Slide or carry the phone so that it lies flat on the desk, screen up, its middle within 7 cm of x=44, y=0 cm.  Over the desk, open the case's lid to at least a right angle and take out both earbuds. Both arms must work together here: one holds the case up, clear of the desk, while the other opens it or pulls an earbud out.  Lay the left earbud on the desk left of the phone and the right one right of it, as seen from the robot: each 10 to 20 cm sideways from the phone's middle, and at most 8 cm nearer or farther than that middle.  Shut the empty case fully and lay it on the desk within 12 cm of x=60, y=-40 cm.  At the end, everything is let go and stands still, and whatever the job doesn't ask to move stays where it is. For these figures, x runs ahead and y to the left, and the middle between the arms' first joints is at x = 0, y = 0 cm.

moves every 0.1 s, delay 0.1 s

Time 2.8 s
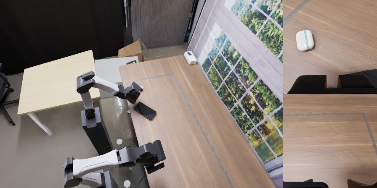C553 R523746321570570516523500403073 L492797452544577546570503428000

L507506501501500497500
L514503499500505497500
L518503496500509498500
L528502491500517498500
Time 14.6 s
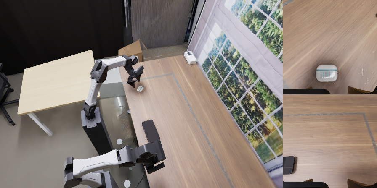C553 R523746321570570516523500403073 L494785487553578467450497414074

L504507508
L504507508
L504507507
L503507506
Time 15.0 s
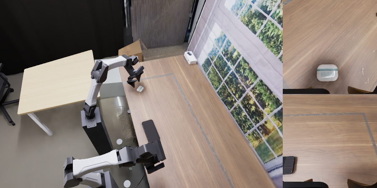C553 R523746321570570516523500403073 L494785488552579467449498414074

L501505503
L502502502
L502499501
L502499501
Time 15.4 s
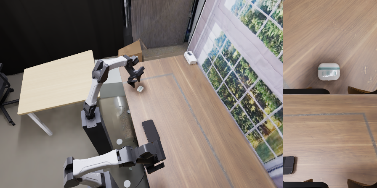C553 R523746321570570516523500403073 L494787489551580468449497414074

hold
hold
L504509498
L507517497
L506520496
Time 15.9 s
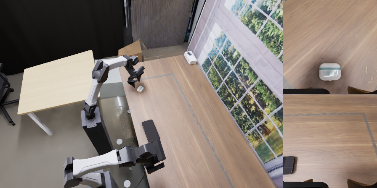C553 R523746321570570516523500403073 L495787489552580469449499414074

L506524491
L505524489498499502500
L505521490
L504518491
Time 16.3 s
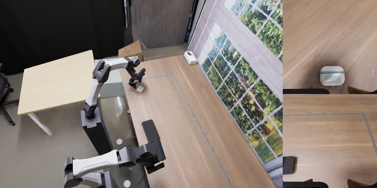C553 R523746321570570516523500403073 L497792489552580469448501414074

L503515493
L502514493498498502500
L501515492497499502500
L501516491497499502500
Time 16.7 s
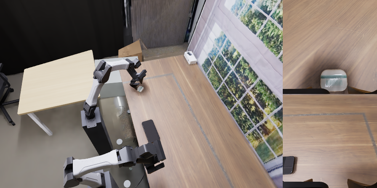C553 R523746321570570516523500403073 L499794488553579470449502414074

L500516490497499502500
L498514491497499502500
L498511492497499502500
L497509493497499502500
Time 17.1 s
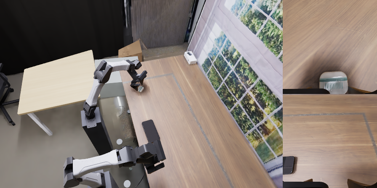C553 R523746321570570516523500403073 L500796487553579470449502414074

L497508493497499502500
L497508493497499502500
L497508493497499502500
L497507493497499502500
L497505494
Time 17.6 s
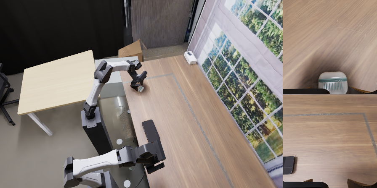C553 R523746321570570516523500403073 L500797487552580469449500414074

L499503497
L500500499
hold
L500500499500500500460
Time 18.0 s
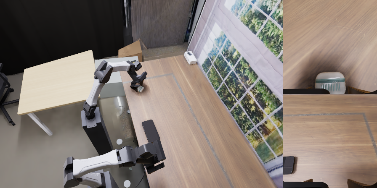C553 R523746321570570516523500403073 L500798486552580469450499414074

L500500499500500500460
L500500499500500500460
L499500498499500501460
L499500498499500501460
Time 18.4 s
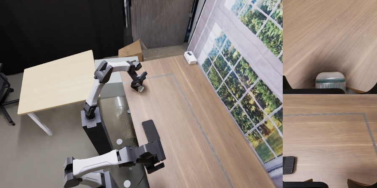C553 R523746321570570516523500403073 L500798486552580469450499413057

L499500499500501500460
R499499512501492497460 L499496499
R498499523502484495460 L500492500501501499490
R497499535503478492468 L501481501503500497490
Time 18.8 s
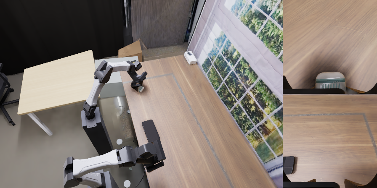C553 R524746322570569518525500403050 L500798486552580469450499413057

R496502543503473491489 L503470503505500495490
R496505547503472491508 L504460496504506489490
R497506548503471491500 L506449490504512483490
R497505550503471490500 L509445475502517478490
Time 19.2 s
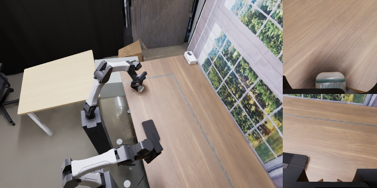C553 R523745333569562536546500411028 L500796485553579468448500414057

R496505551504471490500 L512446462501520476490
R496507553504471490500 L514453448500521475490
R497510554503471490500 L517458439500522474490
R497514556503471491500 L521462435500523473490
